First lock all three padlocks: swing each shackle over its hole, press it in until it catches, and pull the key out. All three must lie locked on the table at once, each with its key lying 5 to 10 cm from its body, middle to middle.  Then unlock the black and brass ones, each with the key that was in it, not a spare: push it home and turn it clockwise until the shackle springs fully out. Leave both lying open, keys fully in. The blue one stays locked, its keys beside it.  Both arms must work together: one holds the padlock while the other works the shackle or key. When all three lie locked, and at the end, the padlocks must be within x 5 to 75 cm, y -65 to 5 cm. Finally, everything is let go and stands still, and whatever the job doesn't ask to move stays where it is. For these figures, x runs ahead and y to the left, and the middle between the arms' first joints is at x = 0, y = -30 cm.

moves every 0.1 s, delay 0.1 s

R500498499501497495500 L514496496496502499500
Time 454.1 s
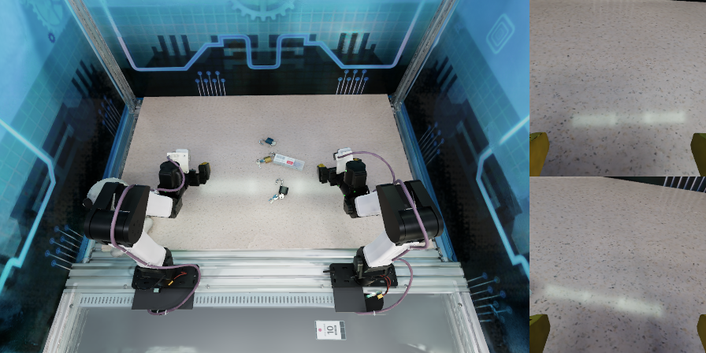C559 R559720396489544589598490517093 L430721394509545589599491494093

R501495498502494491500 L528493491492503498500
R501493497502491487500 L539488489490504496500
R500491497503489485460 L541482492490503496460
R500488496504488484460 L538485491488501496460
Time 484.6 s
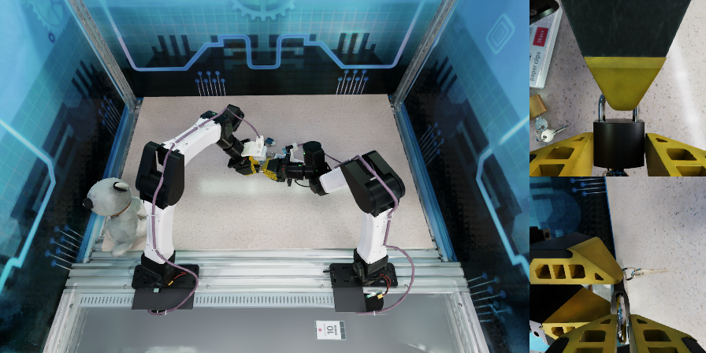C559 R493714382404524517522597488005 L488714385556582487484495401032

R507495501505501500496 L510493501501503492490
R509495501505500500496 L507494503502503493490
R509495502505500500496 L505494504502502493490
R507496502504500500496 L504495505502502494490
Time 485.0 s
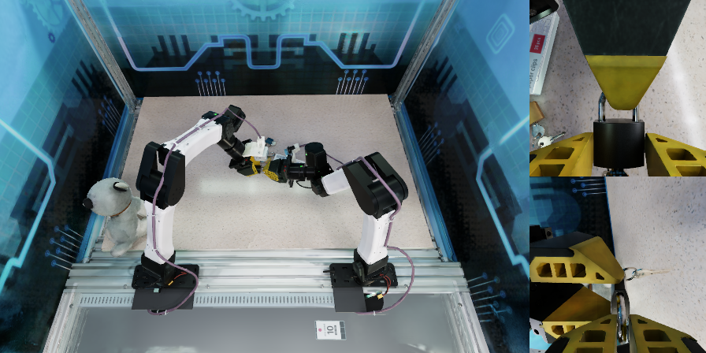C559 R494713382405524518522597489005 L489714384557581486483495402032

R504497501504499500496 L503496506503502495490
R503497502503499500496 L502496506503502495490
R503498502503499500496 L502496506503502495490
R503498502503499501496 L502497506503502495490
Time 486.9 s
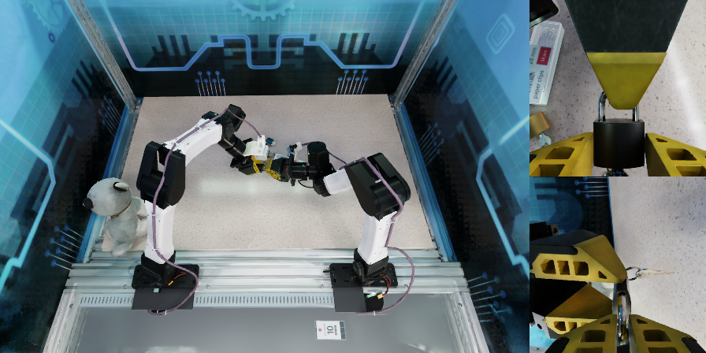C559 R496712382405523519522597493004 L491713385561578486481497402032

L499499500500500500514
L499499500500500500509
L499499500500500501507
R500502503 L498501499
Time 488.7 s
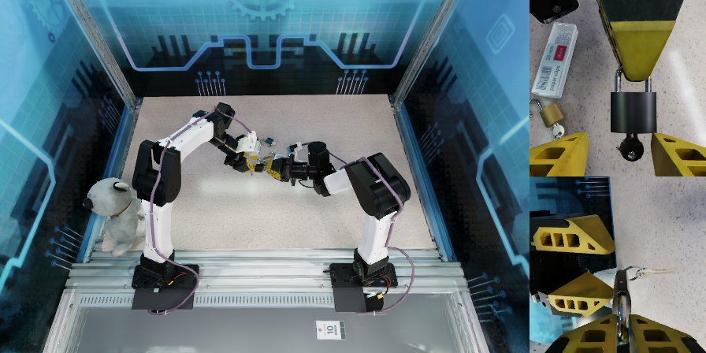C559 R496712382404523519522597492004 L487712388568573488482500402041

L499508492496501499500
R500497501 L499508492496501499500
R500498501 L499506494496501499500
R500497501 L500503497
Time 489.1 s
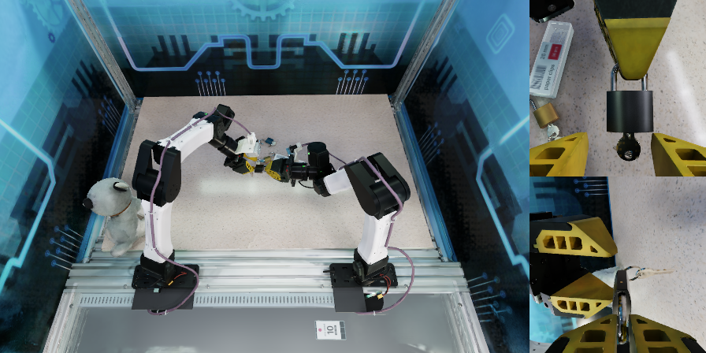C559 R496712382404523518522597492004 L486713387568572486481499402041

R500498501 L500502498
R500498501 L500503499
R500498501 L500503499
R500498501 L500504499
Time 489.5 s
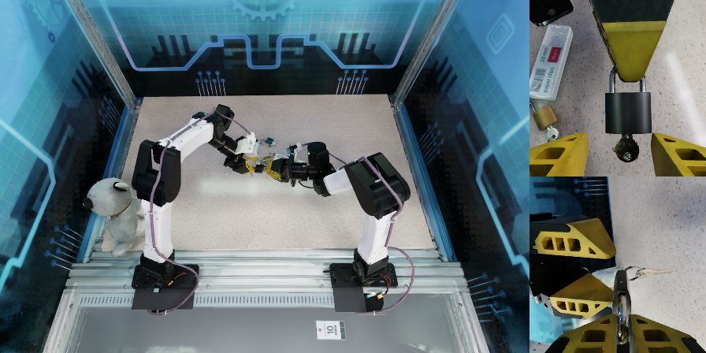C559 R496712382404523518522597492004 L487713387569571486481499402041

R500498501 L500504499
R500498501 L500504499
R500498501 L500504499
R500498501 L500503499
R500498501
R500498501
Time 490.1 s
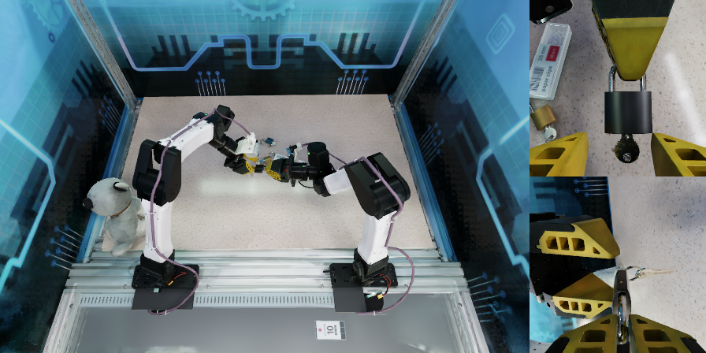C559 R496712382404523518522597492004 L487714387569571485481498402041

R500498501
R500498501
R500498501
R500498501
R500498501
R500498501
R500498501
R500498501 L498501498
R500498501 L497502497
R500498501 L497502497
R500498501 L497502497
R500498501 L498500499
L498500499
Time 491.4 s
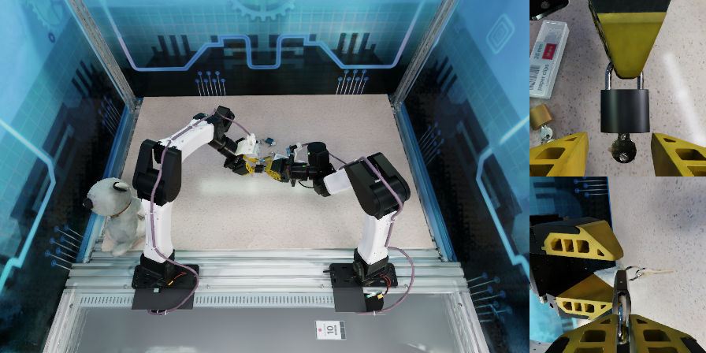C559 R496712382404523518522597492004 L486714386568571484481497402040

R500498501 L498499499
L498499499
hold
L499498501
L499497501
L499497501
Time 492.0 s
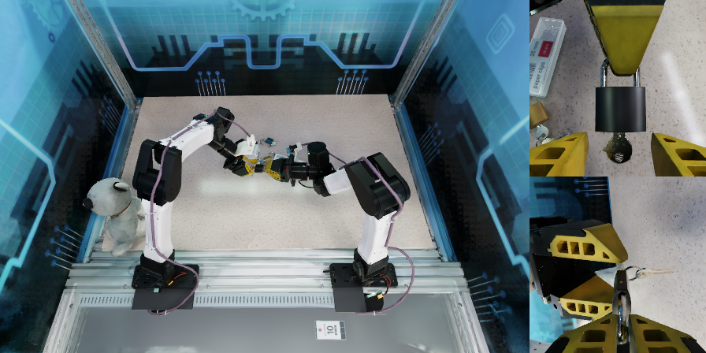C559 R496712382404523518522597492004 L486715386568571484481496402040

L500497501
L500496502
L501496502
L501496502
L501496502
L501496502
L501496502
L501496502
L501496502
L501496502
L501496502
L501497502
L501497501
L501498501
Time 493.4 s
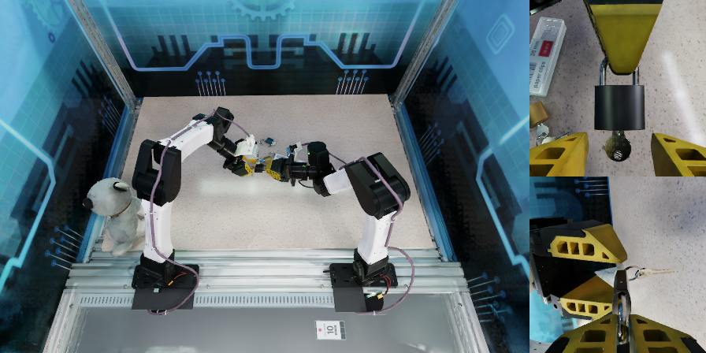C559 R496712382404523518522597492004 L486715386568571484481497402040

hold
hold
hold
hold
L500500501500500500460
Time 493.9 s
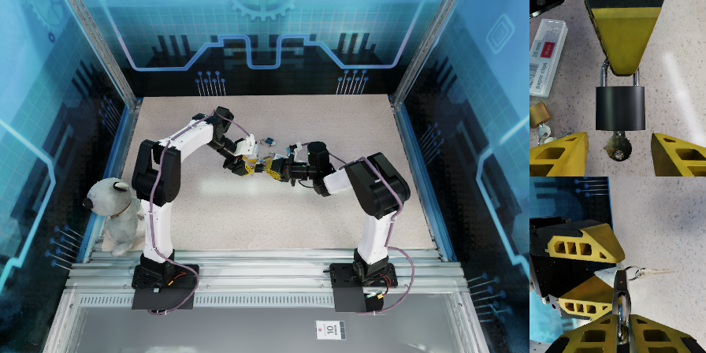C559 R496712382404523518522597492004 L486714386569571485481497402040

L500500501500500500460
L500500501500500500483
L500500501500500501485
L500500501500500500485
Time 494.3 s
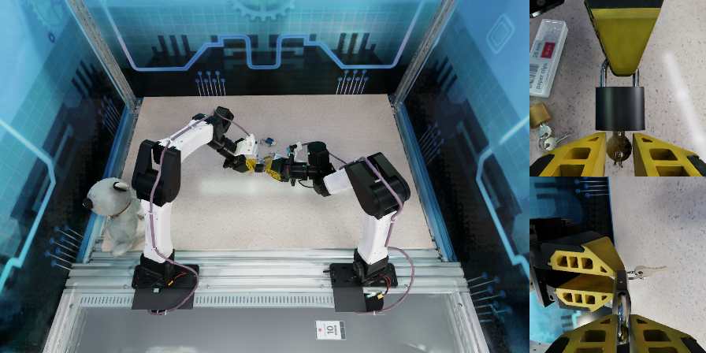C559 R496712382404523519522597492004 L486714386569571485481497402016

L500501500500500501485
hold
hold
hold
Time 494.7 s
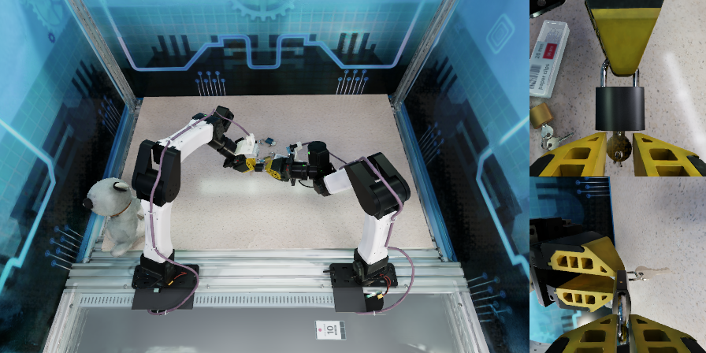C559 R496712383404523519522597493004 L486714386569571485481498402016

hold
hold
hold
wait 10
R500501498 L499501502
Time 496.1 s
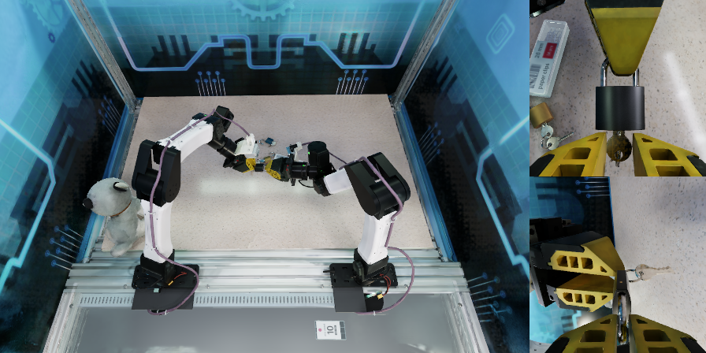C559 R496712383404523519522597493004 L486714386568571485481498402016

R501501497 L498502503
R502500497 L495503504
R503501498 L493505504500499500490
R504502498 L493506504
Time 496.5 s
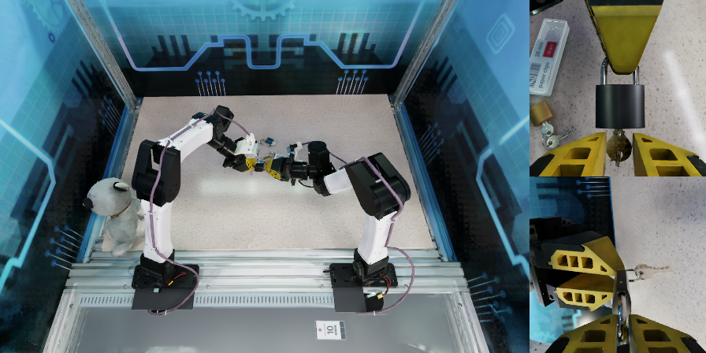C559 R496711383404523519522597493004 L486714386568572485481498402016

R505501497 L491507505
R506501497 L488508505
R505501496 L487508505
R505502494 L488507504499500499490
R505502492 L489506502499501498490
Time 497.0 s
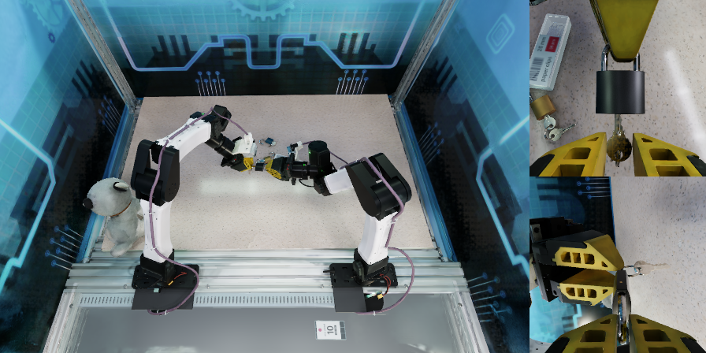C559 R496711383404523519522597493004 L483714387568572486481498402016

R505502492 L491505502
R505503493 L494505501
R504506495 L497505501
R505509497 L500505499498501498490
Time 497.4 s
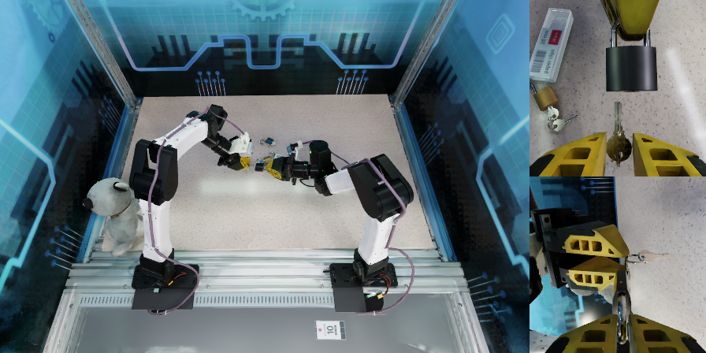C559 R496709381404521517520598494004 L481714388568572486482499402016

R505509498 L500505499498501498490
R505509498 L500505498498501498490
R504508499 L500505498498501498490
R504505501 L500505498497501498490
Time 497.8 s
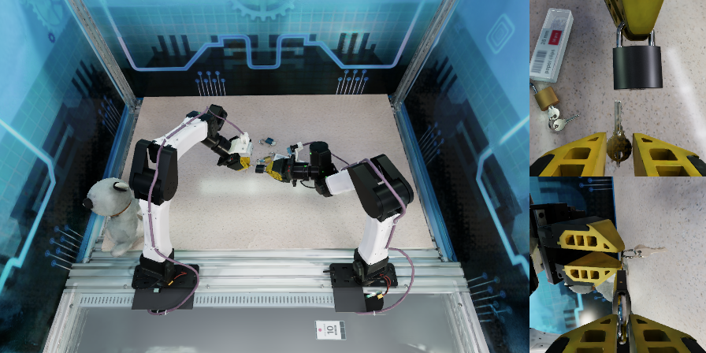C559 R497711380404522516521598493004 L481714388568572486481500402016

R503503502 L501504498497500498490
R502502503 L501502498498500498490
R501502502 L502499498
R501502502 L501498498
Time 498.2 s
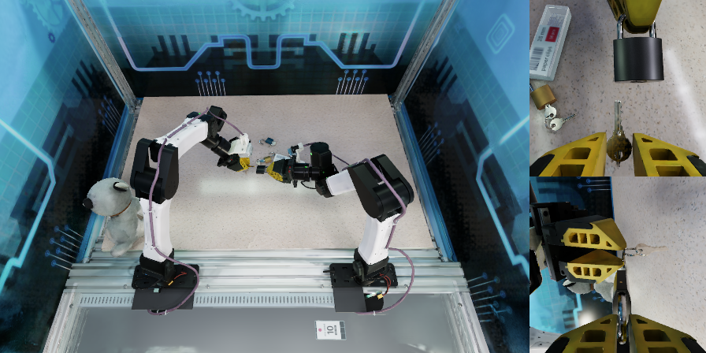C559 R497711380404522517521597493004 L481715388568571485480498402016

R501502502 L501499498
R501502502
R500501501
R500502501
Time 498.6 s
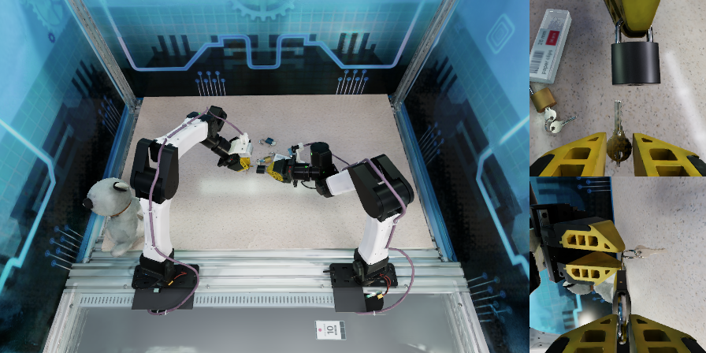C559 R497711381404522517521597493004 L481715388569571485480498402016

hold
hold
hold
hold
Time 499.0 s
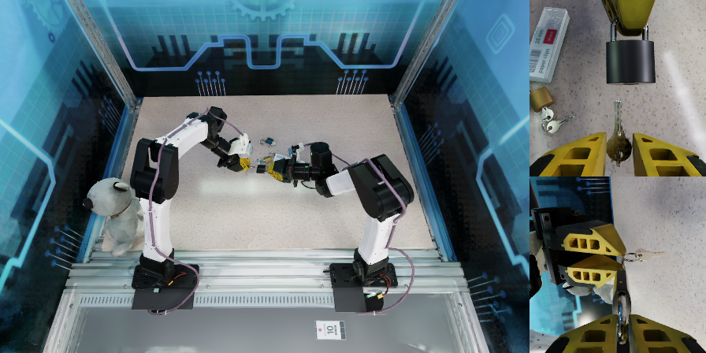C559 R497711381404523518522597493004 L481716387569571484480497402016

hold
L500498501
R504502497500499497496 L499500492499498507490
R509504494501498494496 L497501483497496513490
R513504492501497491496 L494501475497493519490
R515501491502497491496 L494498471498492522490
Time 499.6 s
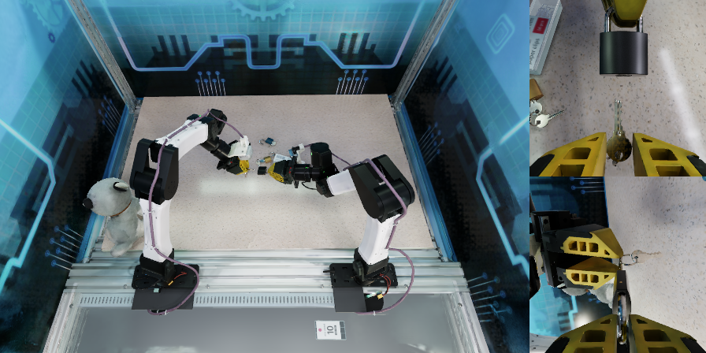C559 R499713380405527517526596493004 L480718383564575483484492402016

R515501489502495490496 L493497471499491524490
R515503488501494490496 L491500473500489525490
R516503488501493490496 L488503472501487526490
R516501489501493491496 L487504471502486526490
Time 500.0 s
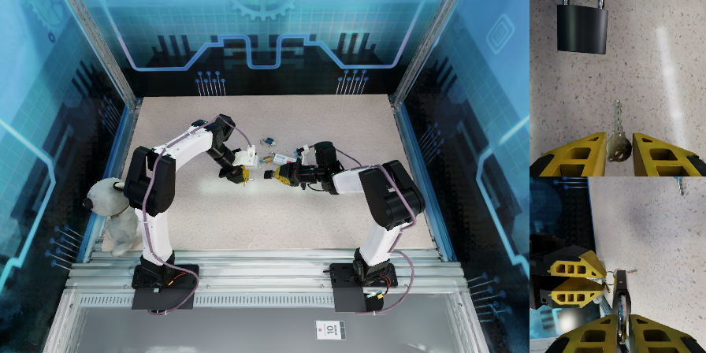C559 R505716377409538515537593494004 L480718373548586484492487401016

R515497490502492492496 L487503473505485525490
R514494490502491493496 L487502476508484524490
R515493489502489494496 L487502478511482523490
R516494488501489494496 L488501481513482521490
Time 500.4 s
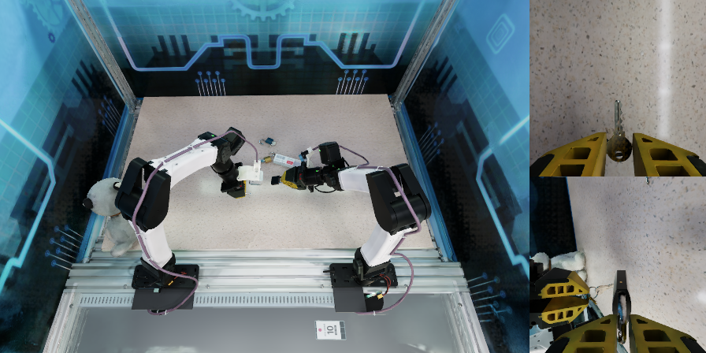C559 R511718374412547510547588497004 L477719360529595489505487401016

R517494485500488496496 L498503495512485515490
R517494483499487497496 L507506508511489510490
R517493481498486499496 L514510516509492506490
R516493481497485501496 L518514517507494504490
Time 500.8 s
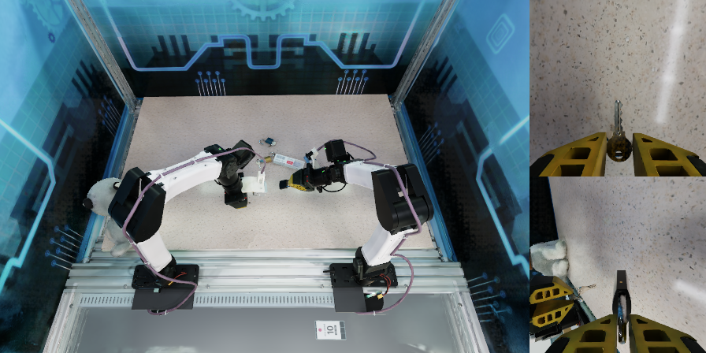C559 R518720372416554504554584502004 L478720356519598496515493401016

R516496479496485503496 L522516516506496504490
R515501477494485504496 L525514517506497503490
R512509476492486506496 L528511519507497501490
R509513476491487507496 L527513518507497501490
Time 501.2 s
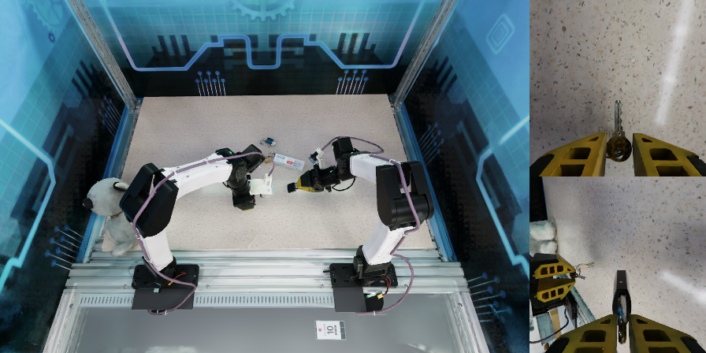C559 R525721369418556494556582509004 L484726356517598496516493402016

R500515482493490507496 L527513518506497502490
R492515488494493507496 L528512518507498502490
R490506494495496507496 L522508517507498501490
R488507496496498507496 L520506515507498501490
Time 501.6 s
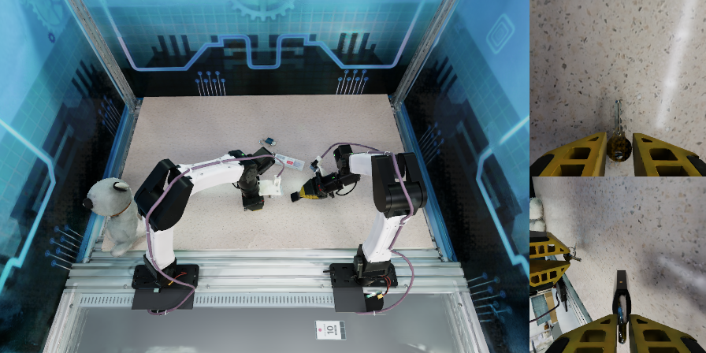C559 R527728365418556487555583510004 L491730358517599496517493402016

R487508496496499507496 L519505515506498501490
R485510495495499507496 L521506515506498501490
R486509492493499507496 L517506514506499501490
R489504492492500507496 L515504513506499502490
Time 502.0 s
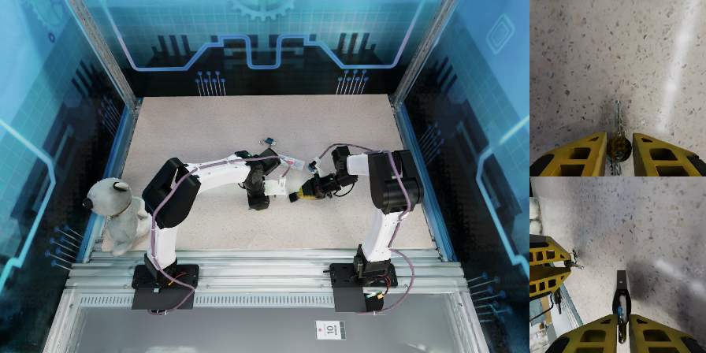C559 R525731367417555488553583514004 L494732359517598496517493402016

R492502492492500505496 L515503513506499502490
R493502490491500504496 L516502513506499502490
R493502489491500504496 L514503511506499502490
R493502489491500504496 L513504511505498502490
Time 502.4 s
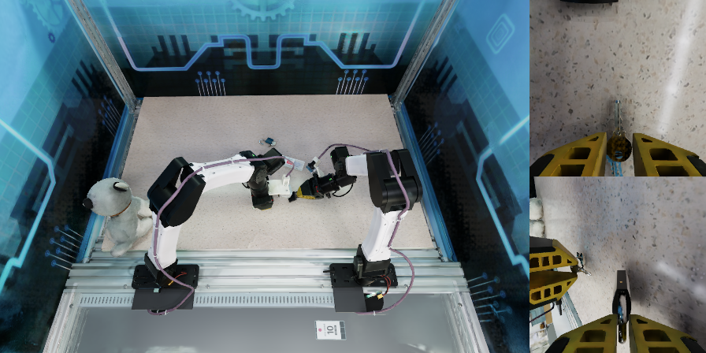C559 R524731367416554488552584514004 L497732360518598497517494402016

R494502490492500503496 L512504511505498502490
R497501493494500502496 L511503511505498502490
R499501495496500501496 L508502510505499502490
R500501496497500500496 L507502509506499502490
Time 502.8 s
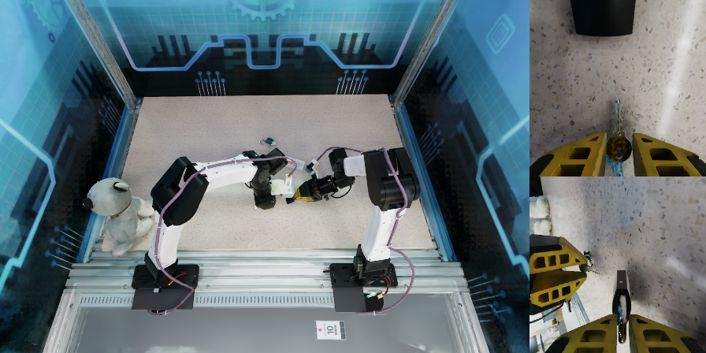C559 R523731365415550485549587510005 L499733361518598497518494402016

R501501497 L506502509505499502490
R501501497 L506502509505499503490
R501501497 L506502509505499502490
R501501498 L504502508505499502490
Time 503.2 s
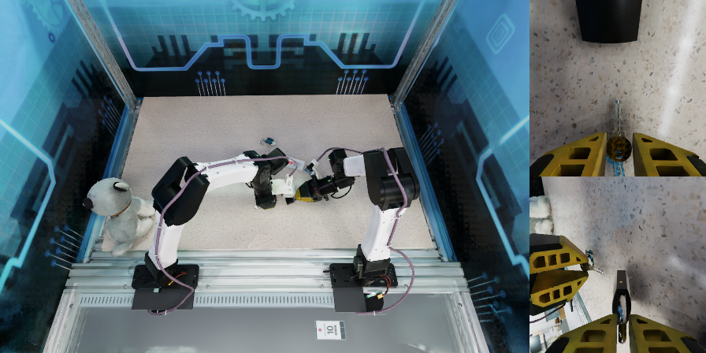C559 R523731365415550485549587508005 L500733361517599499518496402016

L501502505503499502490
L501501504
L501501503
hold
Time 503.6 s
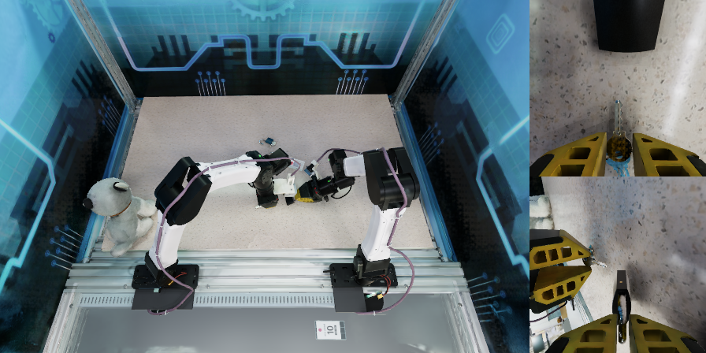C559 R523731364415549484549587507005 L500734363515599502519499402016

hold
hold
R501501501501500499514 L501499500500501499521
R500501501501500499508 L501499500500501499521
R500501501501500499505 L501500500500501499517
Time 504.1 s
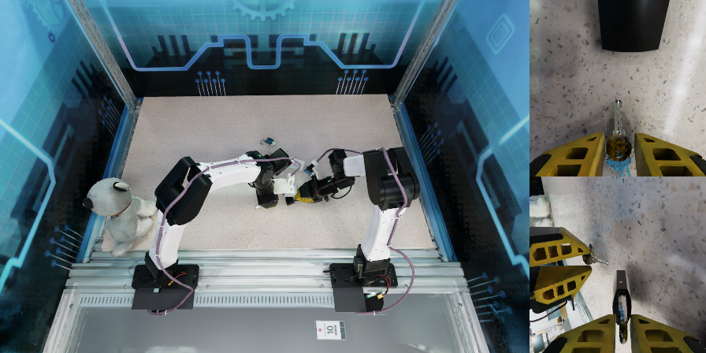C559 R523732364415550484550587507014 L500734363515599502519499402035

hold
hold
hold
hold
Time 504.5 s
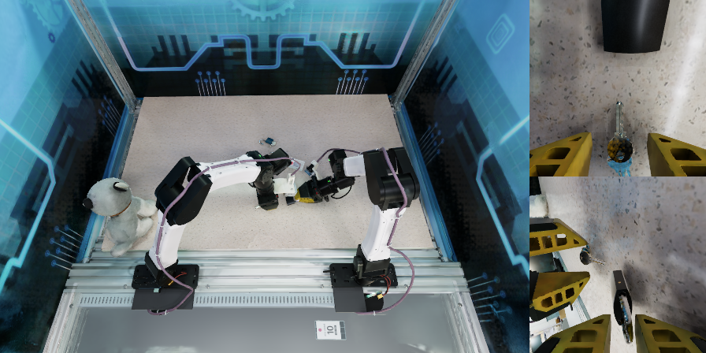C559 R523732364415551484550586507013 L500734363515599502519499402036

R510497503 L500490499501500493500
R518496504 L500483499502500487500
R520496505 L499480498502500485500
R518490508 L499474499503501484500
R513486508503499501500 L500473504504501484500
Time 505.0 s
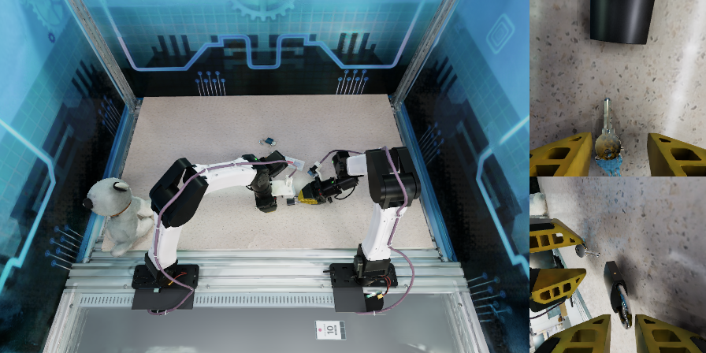C559 R527732363415550483550586505013 L500732361523597503519498402036

R510483507503499501500 L497479503503501486500
R509484507 L496483502502501488500
R508483507 L496484501502501489500
R508482508503500501500 L496483501502501490500
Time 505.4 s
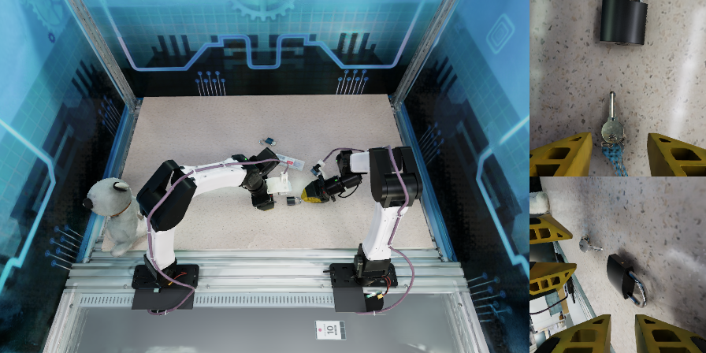C559 R529730363415550482550587505013 L499730362532595504519498402036

R508482509504500501500 L496482501503501490500
R509481509504500500500 L497483501503501490500
R507483509505500500500 L497485501503501492500
R506485508505500500500 L499487501502501493500
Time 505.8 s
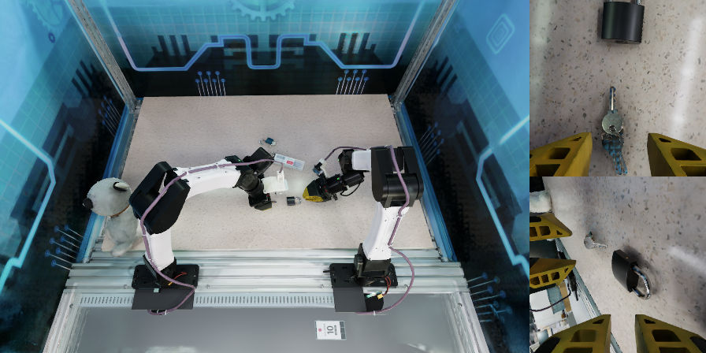C559 R530728364415549481550587504013 L498728361537593505519498402036

R505487508505500500500 L499488502502501494500
R504487509505501500500 L498488501502501495500
R504487510506501500500 L498489501502501496500
R504487510506501500500 L499489501501500496500
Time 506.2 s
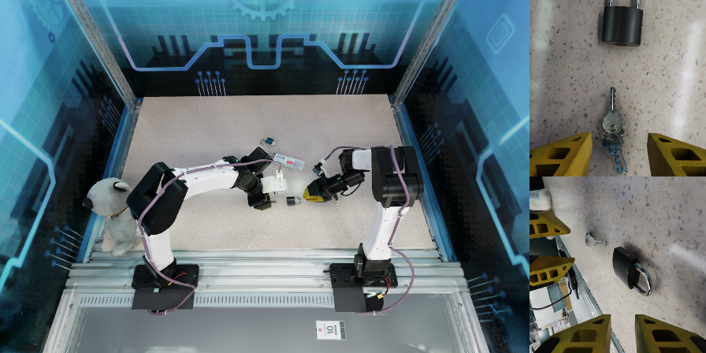C559 R530728363415550481550587504013 L498727362540592506518498402036

R504488509505501501500 L500494501
R503491506504500501500
R501496502 L499502499
hold
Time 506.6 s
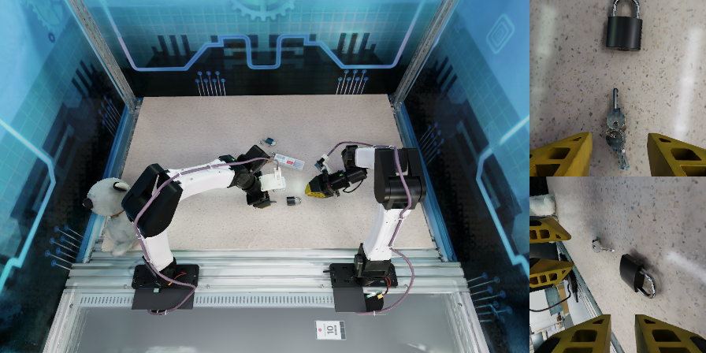C559 R531725366415550483549587508013 L498725362542590506518498402036

hold
hold
hold
R496488508504498498500 L498497502503504498500
R492476516508496496500 L496495504506508495500
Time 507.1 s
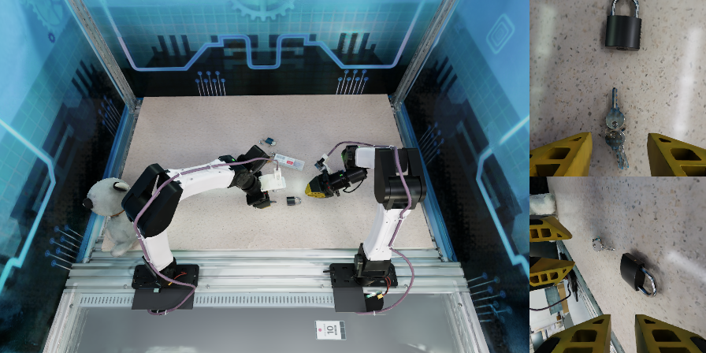C559 R531724366415550483549587508013 L498725362542590506518499402036

R490466522511494494500 L494492506508510493500
R486472527513491492528 L493488509512513490500
R483483528513490490528 L495485511515516487500
R488497518508493491515 L499488508512513490500
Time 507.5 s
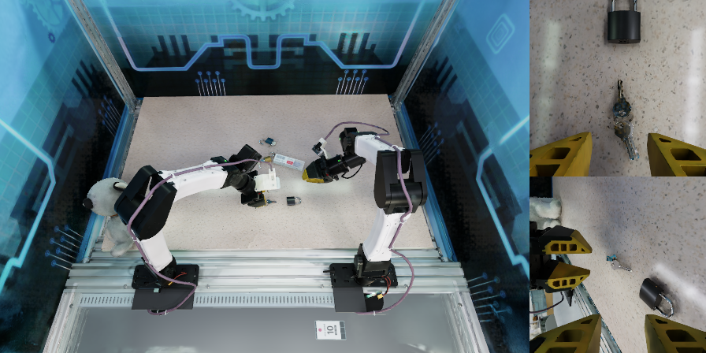C559 R528712377419557488552581528039 L494724363550586509508506400036

R489511520509492490500 L500488509514514490500
R488523525510492488500 L501489509516516489500
R483524537515490487500 L496489510518517488500
R481523542518489487500 L496487512520517488500
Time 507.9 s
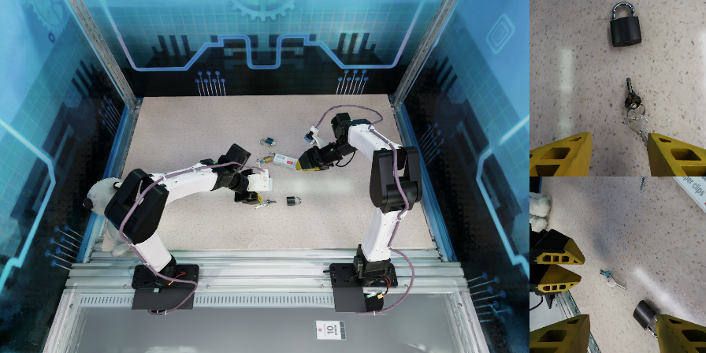C559 R523711384425565489556571542040 L491722365559580512496518402036

R481521547521489488500 L498485512523518488500
R482519549523490488500 L499483511524518488500
R487519536516493491500 L501486508518514491500
R487520537517493490500 L501485509519513491500
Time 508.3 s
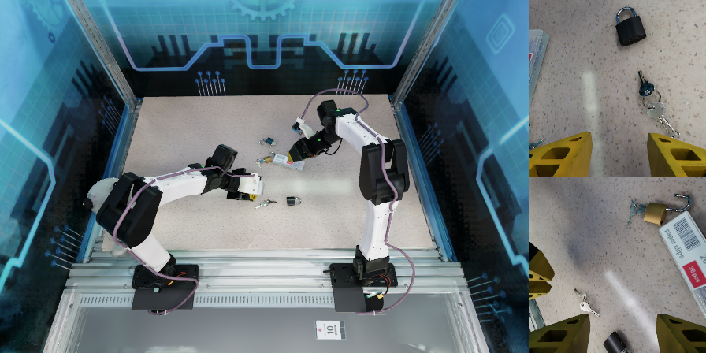C559 R518711396433574495557556561040 L488720368568571517485537408036

R485520541518492490500 L500485509520513491500
R486520536515494492500 L499488507516510493500
R483520539517494492500 L499487508518511493500
R483521542519493490500 L499486509520512493500
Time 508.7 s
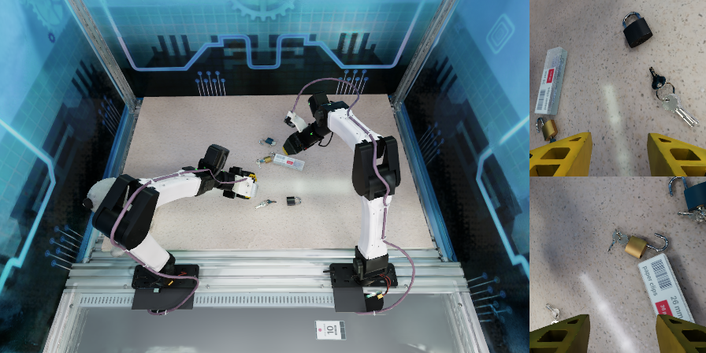C559 R514712404438579501555543571040 L487718370574564521479551417036

R485520539517495492500 L499489507516510494500
R484528540517495492500 L499488507517509495500
R485535537516495493500 L500488506517509495500
R484538541517495493500 L498489505516509495500
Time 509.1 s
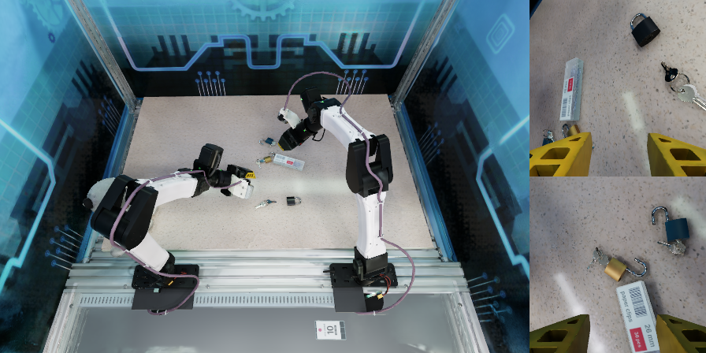C559 R511714413443582510553528580040 L486716372579557523475565428036

R486533533514497495500 L499491505512507496500
R487527531514498496500 L500491504511506496500
R487522530513498496500 L501492503510505497500
R486523530513498497500 L500494502509504497500
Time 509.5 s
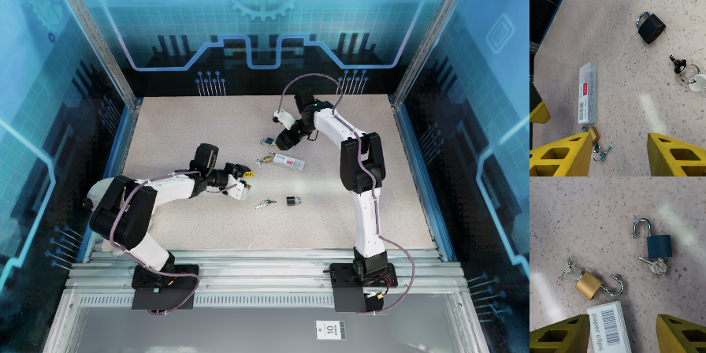C559 R509719418446583516551517584040 L485714374582552525473573437036

R487524527511498497500 L500494503509504497500
R488524524510499497500 L499494503507503497500
R489521523509499497500 L500494503507503498500
R488520523509499498500 L500494503506503498500
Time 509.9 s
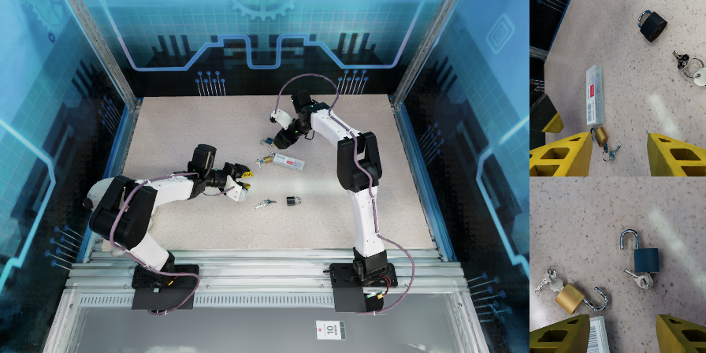C559 R507722422448583519549511586040 L484713374583549526472577443036

R488520522509499498500 L500495502505503498500
R488521521508499498500 L499496502505502498500
R489520519507500498500 L500497501503502499500
R490518517506500499500 L500498500
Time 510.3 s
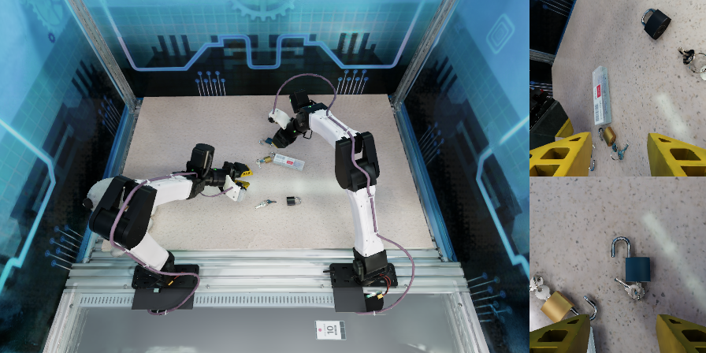C559 R506723424448583522548507587040 L484713375584547526472580447036

R491517515505500499500 L501497501
R492517514505500500500 L501498501
R492517513505500500500 L501498501
R492518512504501500500 L500498501
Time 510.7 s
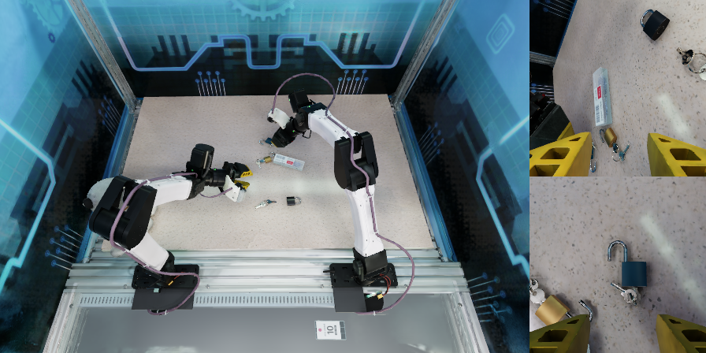C559 R506723425448582524548505588040 L484712374584547526471580448036

R493516510503501499500 L500498502
R495510507 L500498502
R497502506 L501499501
R499495505 L501499501
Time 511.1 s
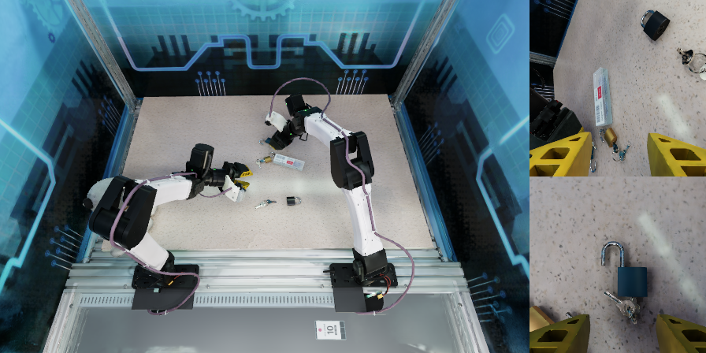C559 R504728427450583525548503588040 L484712375585547526472580448036

R500495504 L501499501
R501497501 L501498501
R501497500 L501499501
R501497500
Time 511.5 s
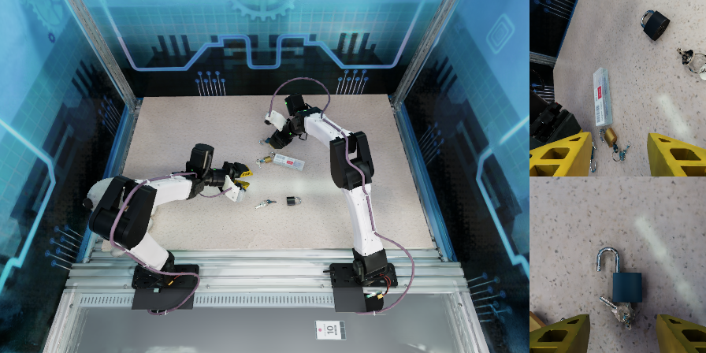C559 R504728428449582526548502588040 L484712375585547526472580448036

R501497500 L501499501
R501497500 L501498501
R501497500
R501497500
